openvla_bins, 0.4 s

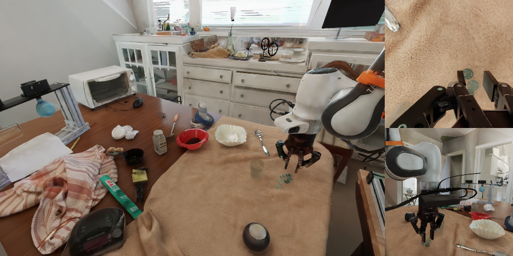R 356 141 668, 4 85 52, 79 29 -54, 30. Camera 529, -3 -85 -52

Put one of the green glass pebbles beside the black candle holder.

128 135 132 128 128 128 90
